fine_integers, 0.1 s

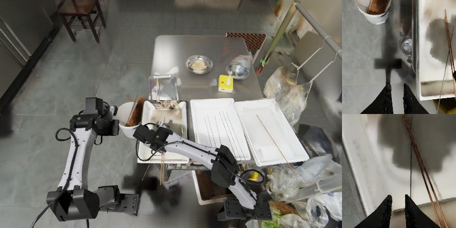R 268 136 113, 43 12 -90, -30 -91 -27, 18. L 281 315 215, 40 -14 -90, -2 -99 15, 18. Camera -105 41 951, 55 3 -84, 5 -100 0
26846,13641,11275,-28220,5339,-5992,1836,28065,31475,21463,29288,174,6179,1808

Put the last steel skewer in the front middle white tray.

26884,13491,11138,-28307,5478,-6183,1928,28076,31456,21458,29288,171,6176,1750
